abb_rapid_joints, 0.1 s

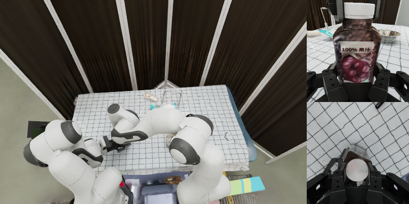R joints 9 17 41 -120 -16 133 51, 375 186 163, 1 0 -100, -58 -82 0, 38. L joints 48 24 -20 -155 -87 113 132, 373 188 65, 45 -86 -26, -88 -47 1, 60. Camera -112 -28 1234, 57 0 -82, -2 -100 -2
T_ROB_R: MoveAbsJ [9.2,17.3,41.3,-120.4,-15.9,132.6,50.6], vmax, fine, tool0;
T_ROB_R: g_MoveTo 37.7;
T_ROB_L: MoveAbsJ [48.5,24.2,-20.3,-154.8,-86.8,113.0,132.0], vmax, fine, tool0;
T_ROB_L: g_MoveTo 60.4;

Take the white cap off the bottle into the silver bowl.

T_ROB_R: MoveAbsJ [5.6,18.3,45.2,-120.1,-17.4,131.8,24.1], vmax, fine, tool0;
T_ROB_R: g_MoveTo 0.4;
T_ROB_L: MoveAbsJ [48.4,24.2,-20.3,-154.8,-86.8,113.1,132.0], vmax, fine, tool0;
T_ROB_L: g_MoveTo 20.7;
